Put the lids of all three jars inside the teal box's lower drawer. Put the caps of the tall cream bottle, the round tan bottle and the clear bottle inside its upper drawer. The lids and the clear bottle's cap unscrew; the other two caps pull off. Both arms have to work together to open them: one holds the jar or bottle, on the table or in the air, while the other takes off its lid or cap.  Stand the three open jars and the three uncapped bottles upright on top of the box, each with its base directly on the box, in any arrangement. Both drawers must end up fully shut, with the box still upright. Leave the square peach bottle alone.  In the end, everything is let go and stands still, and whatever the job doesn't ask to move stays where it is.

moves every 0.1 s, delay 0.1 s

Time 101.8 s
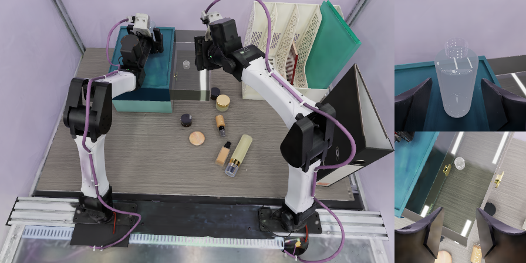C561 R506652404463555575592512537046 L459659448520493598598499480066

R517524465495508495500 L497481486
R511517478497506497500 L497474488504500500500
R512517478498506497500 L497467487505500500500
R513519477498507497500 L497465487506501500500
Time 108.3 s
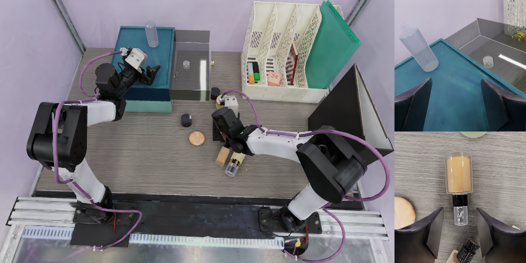C561 R526703365492568573600502510046 L463657410561491579577532445066

R501508495498496498500 L519482460517516512500
R501509494498496498500 L520484460517517511500
R501509494498496498460 L520486460517517511500
R502509495498497498460 L520488460517516510500
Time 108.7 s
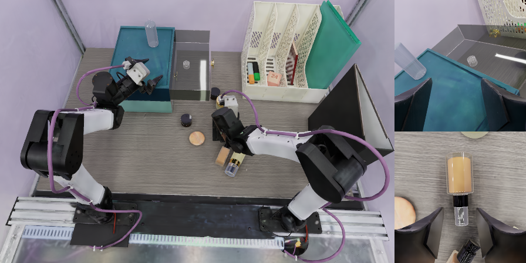C561 R526703365491568573599502510040 L467657400572490568565545438066

R501507496498498499466 L519489459517516510500
R501505497498498499482 L519489459517516510500
R502505496498499499482 L520489459518516509500
R503506495498499498482 L520491460518516509500
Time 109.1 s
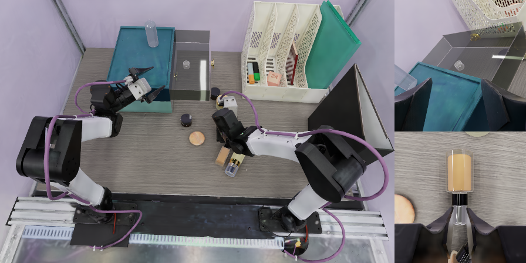C561 R526704365490568573599502513018 L471657390582489556551557436066

R505502493496500498490 L519493460517516508500
R507498490494500497490 L519494460517516508500
R505484488493502501490 L518494459517516508500
R503470486491504505490 L518495459518516507500
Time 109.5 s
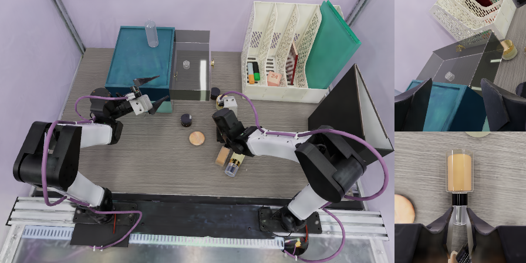C561 R526704365489568572599502513018 L475658379590489542538568437066

R498458481489507511490 L518496460517515507500
R490448481490511517490 L517498461517515506500
R487451489495511517490 L513497470513512505500
R480449488497512518490 L511496473512510504500
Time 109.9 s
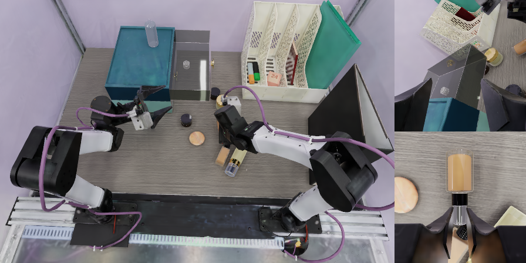C561 R527700359489576564599506510018 L479659370595490529526576441066

R476451484497512518490 L510497476511509503500
R473450480497511517490 L510499474510509503500
R469445479498511519490 L510500474510510503500
R469442479499511519490 L509500475510509503500
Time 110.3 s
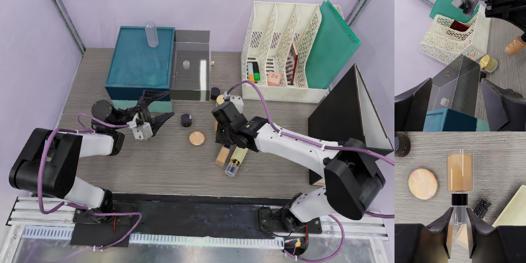C561 R522692353485579559598518500018 L482659363598491518518583447066

R473446483500511518490 L509499478509508502500
R473447482499510517490 L509499478508508502500
R474447481498511517490 L509500478508508502500
R475446482498511516490 L508501478508508502500
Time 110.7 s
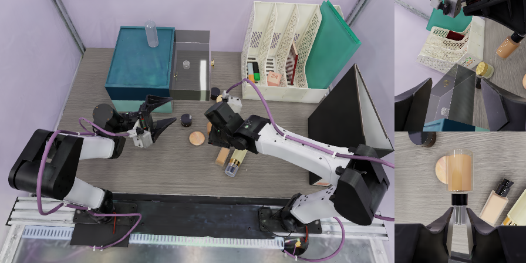C561 R514683346480580557596529493018 L484660357599491510512587452066

R475447482498510516490 L507501479507508502500
R480451484499510515490 L506500481507507502500
R483455486499509513490 L506500483506506501500
R485458488499508512490 L506500483505506501500
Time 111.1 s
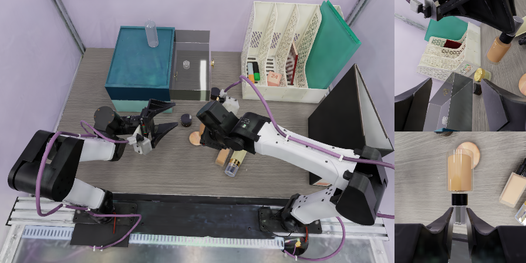C561 R507675340476581554592537486018 L486660353600492503508590457066

R486459490500508512490 L506502485504505501500
R487461492501507511490 L505502486504505501500
R488465492501506510490 L504502486504505501500
R489466494501506510490 L504502486504505501500
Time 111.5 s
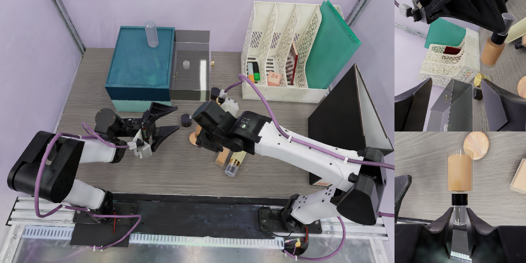C561 R504670337474581552589541482018 L488661350600493499506592460066

R489467495501506510490 L504502486504505501500
R490468496502506509490 L505502486504505501500
R489469496502505509490 L505502486504505501500
R489469496502505508490 L505501486504504501500
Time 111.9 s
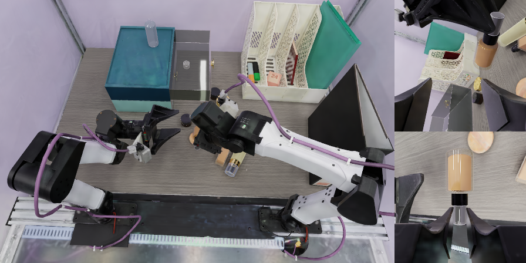C561 R502667334473581551588543478018 L489662347600494494504593463066

R490470497502505508490 L504501486503504501500
R491471497501505508490 L503502488502504501500
R491473498501505507490 L503504490500503501500
R491474497501505507490 L502506492498503501500
